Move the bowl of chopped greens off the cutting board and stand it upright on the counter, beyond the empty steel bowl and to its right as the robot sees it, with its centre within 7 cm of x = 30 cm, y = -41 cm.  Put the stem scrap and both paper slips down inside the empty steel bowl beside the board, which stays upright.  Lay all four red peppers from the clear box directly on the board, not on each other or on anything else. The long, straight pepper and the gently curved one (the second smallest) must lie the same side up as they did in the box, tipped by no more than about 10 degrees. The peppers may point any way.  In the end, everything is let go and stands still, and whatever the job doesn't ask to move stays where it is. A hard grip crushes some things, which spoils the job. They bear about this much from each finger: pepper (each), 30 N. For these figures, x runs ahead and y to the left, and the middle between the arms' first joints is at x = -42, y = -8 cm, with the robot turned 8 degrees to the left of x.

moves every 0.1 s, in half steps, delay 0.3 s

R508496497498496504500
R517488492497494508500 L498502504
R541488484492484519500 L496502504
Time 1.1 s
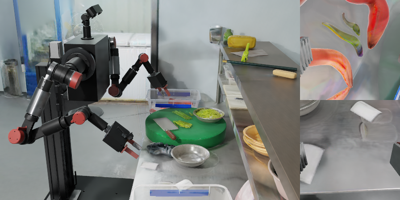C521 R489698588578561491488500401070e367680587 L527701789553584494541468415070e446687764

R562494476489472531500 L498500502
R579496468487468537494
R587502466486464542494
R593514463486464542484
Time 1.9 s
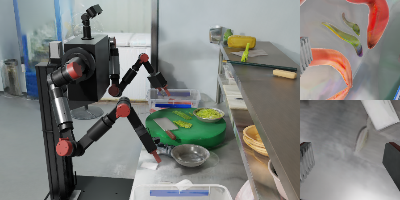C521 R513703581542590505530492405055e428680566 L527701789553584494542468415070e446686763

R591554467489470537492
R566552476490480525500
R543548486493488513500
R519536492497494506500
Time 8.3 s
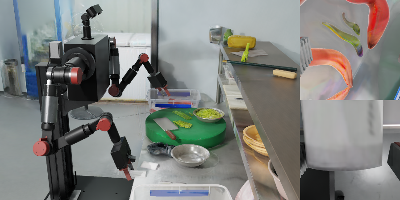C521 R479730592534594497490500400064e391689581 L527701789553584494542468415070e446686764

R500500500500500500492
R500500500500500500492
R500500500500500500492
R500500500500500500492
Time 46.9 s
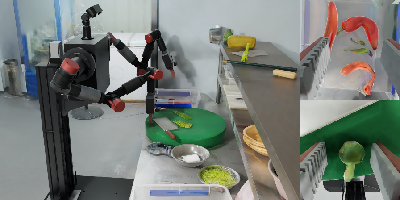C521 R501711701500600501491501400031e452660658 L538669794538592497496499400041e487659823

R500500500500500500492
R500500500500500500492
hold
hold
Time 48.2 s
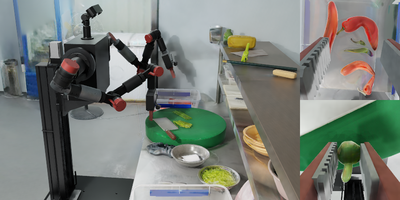C521 R502704699500600500491500400018e454659657 L538669794538592497496499400041e487659823

R556500394501488492490
R558504390501488492490
R556504392499488494490
R558502392499488494490
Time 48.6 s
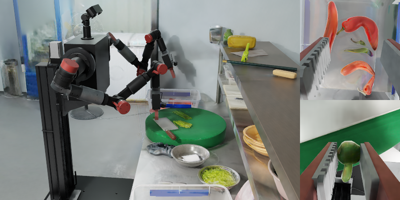C521 R511699683504600501500501400018e461661647 L538669794538592497496499400041e487659823

R558500392501486494490
R558500392501486492490
R558502390501488492490
R558502390501488494490
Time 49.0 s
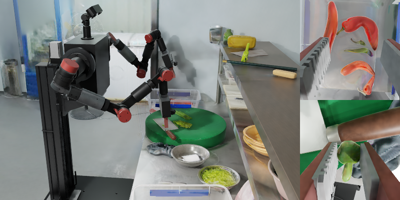C521 R524700660508600502511501401018e467665631 L538669794538592497496499400041e487659823

R558500392501488494490e515492442
R556502392499488492490e513490445
R556502394499488492490
R552516411501490494490
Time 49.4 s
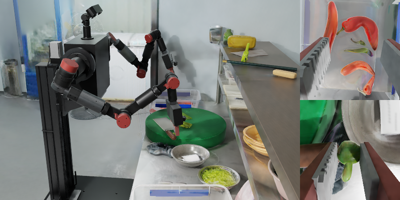C521 R537700637514599505523502403018e471665615 L538669794538592497496499400041e487659823

R547530427502492496490
R537556462
R529574489
R518570500
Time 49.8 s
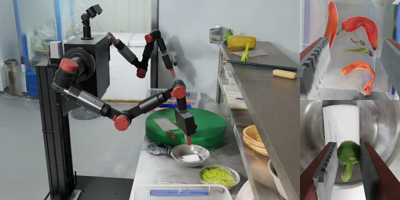C521 R549702615519598506531500405018e473662604 L538669794538592497496499400041e487659823

R512560503
R506540503
R500522502
R500508500500498500514
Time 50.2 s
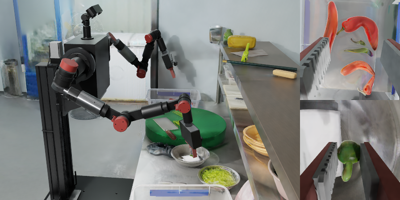C521 R555716612519598507531501405018e473663602 L538669794538592497496499400041e487659823

R500500500500498500511
R500500500500500500505e499502510
Re499502510
hold
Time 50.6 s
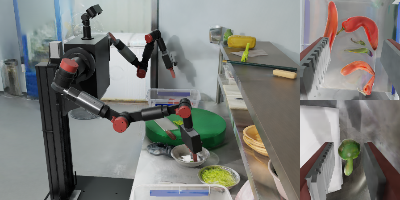C521 R555721612519598507532501405026e472663602 L538669794538592497496499400041e487659823

hold
hold
hold
hold
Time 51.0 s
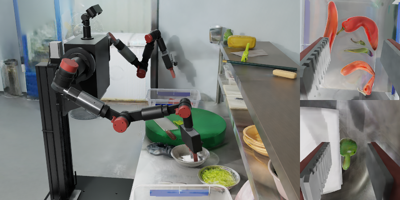C521 R555721612519598507532501405029e472663603 L538669794538592497496499400041e487659823

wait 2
R498484498 L496508498502508502500
R494470499 L494514499505516506500
R482448496 L488526497507532509500
R473428494500500498500 L484536498509544511500
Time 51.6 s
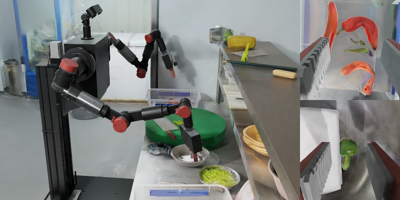C521 R555720612519598507532501405029e472663603 L538669793538593497495499400041e486659823

R445436491501500494500 L480544498509548513500
R419448490503500492500 L480546496511552515500
R396464488503500492500 L480546496511552515500
R384472487503500492500 L480544496509552513500
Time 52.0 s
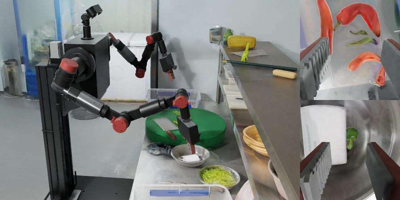C521 R550708612521598507533500406029e470665603 L535675793530595493467504406041e484659827

R386478487503500492500 L480546498511552513500
R392478488503500490500 L480546498511552515500
R423484491503502494500 L478558498509548515500
R451490493502502496500 L478568496509544511500
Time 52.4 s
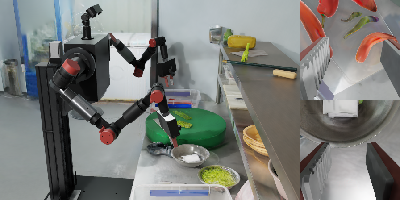C521 R527699610527596510534500406029e458677599 L531685792517598492431506428041e481659832

R476496498 L478578496509538509500
R494500501 L478584496507532509500
L482566498505522508500
L488542501502512504500
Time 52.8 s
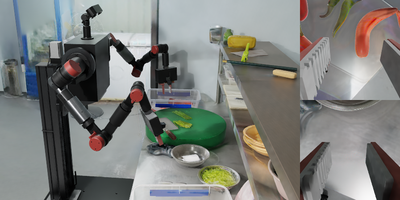C521 R513696608532594511533500406029e449683596 L526699791505600496409503458041e479660834

L496520500
L498506500
hold
hold
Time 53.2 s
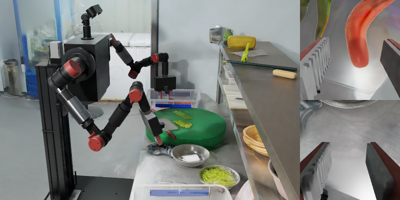C521 R512696608532594511533500406029e449683596 L523711790500600499404500472041e476663835

L500510498
L500520496502502500500
L498538496
L500550496500504500500
L498548498
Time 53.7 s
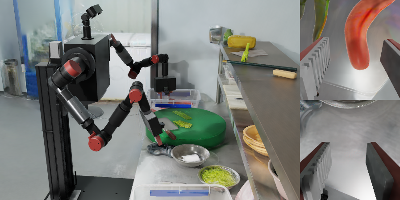C521 R512696608532594511533500406029e449683596 L523713790500600499404500472041e475664835

L498542500
L498526500
L500514500
L500506500
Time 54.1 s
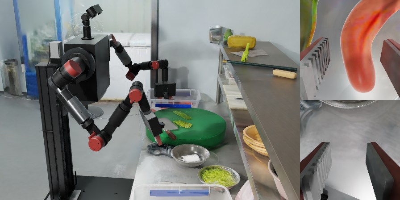C521 R512696608532594511533500406029e449683596 L523722790500600500403500474041e473667835

hold
hold
hold
L500500500500500500495
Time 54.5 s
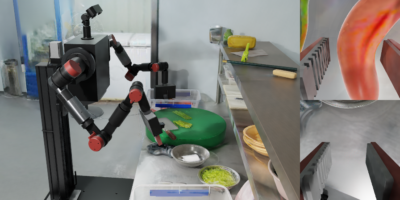C521 R512696608532594511533500406029e449683596 L523725790500600500403500474041e471668834

L500500500500500500495
L500500498500500500492
L500500500500500500492
L500500500500500500492
L500500500500500500492
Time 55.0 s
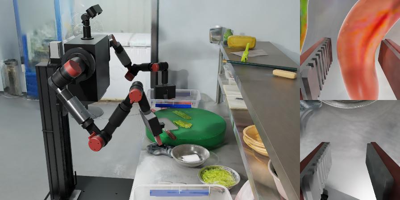C521 R512696608532594511533500406029e449683596 L523725790500600500403500474036e471668834

L500500500500500500492
L500500500500500500492
L500500500500500500492
L500500500500500500492
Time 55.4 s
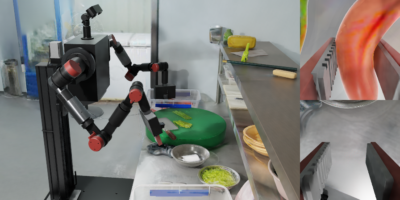C521 R512696608532594511533500406029e449683596 L523725790500600500403500474025e471668834

L500500500500500500495
L500500500500500500495
L500500500500500500506
hold
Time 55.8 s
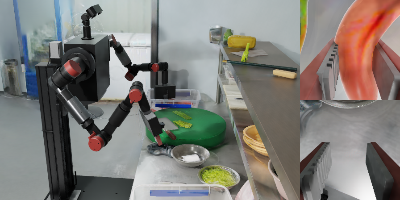C521 R512696608532594511533500406029e449683596 L523725790500600500403500474023e471668834

hold
hold
L502486500
L502472500
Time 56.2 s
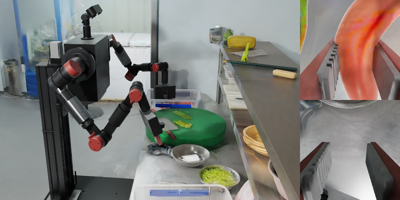C521 R512696608532594511533500406029e449683596 L523725790500600500403500474023e472667834

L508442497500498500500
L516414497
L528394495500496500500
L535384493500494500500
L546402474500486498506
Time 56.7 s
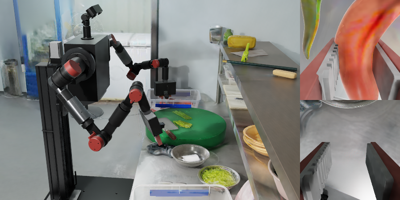C521 R512696608532594511533500406029e449683596 L524716790499600500404499474023e476664833

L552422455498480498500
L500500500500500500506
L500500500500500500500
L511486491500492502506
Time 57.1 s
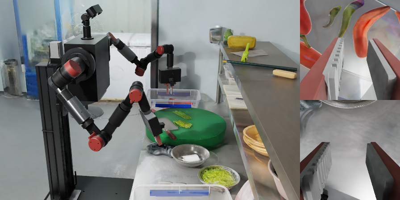C521 R512696608532594511533500406029e449683596 L532695786500600500406500465018e487656828

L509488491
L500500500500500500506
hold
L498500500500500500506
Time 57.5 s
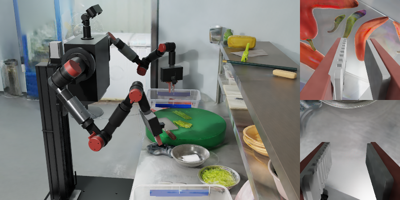C521 R512696608532594511533500406029e449683596 L534692784500600499407500463014e490654825

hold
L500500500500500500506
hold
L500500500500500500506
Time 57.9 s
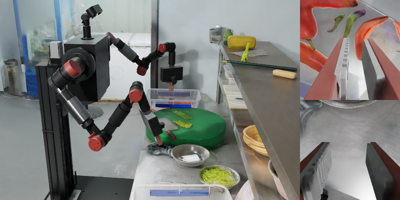C521 R512696608532594511533500406029e449683596 L533693784500600499407499463010e490654825

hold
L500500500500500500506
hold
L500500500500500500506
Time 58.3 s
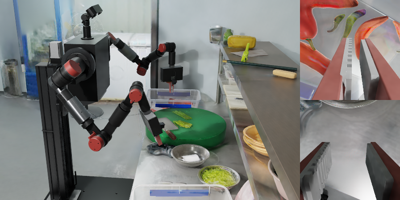C521 R512696608532594511533500406029e449683596 L533693784500600499407499463006e490654825

hold
L500500500500500500506
hold
L500500500500500500506
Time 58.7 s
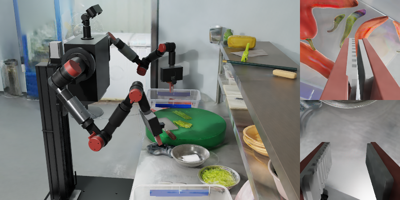C521 R512696608532594511533500406029e449683596 L533693784500600499407499463002e490654825

hold
L493502511498496504540
L486506521497492508540
L479528530495488513533
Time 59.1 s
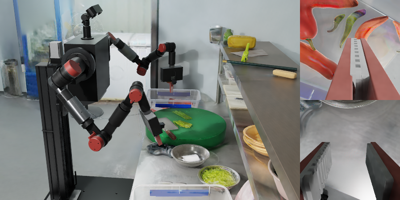C521 R512696608532594511533500406029e449683596 L533693784500600499407499463000e489654825

L475546533493486515521
L478564524495490509509
L483578516498496504500
L487562509
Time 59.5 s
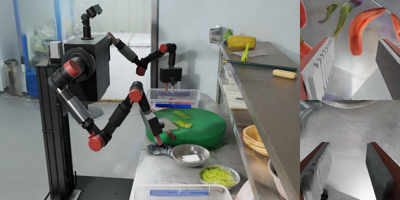C521 R512696608532594511533500406029e449683596 L530697789493600496410492457038e486656828

L492540505
L498518502
L498504502
hold
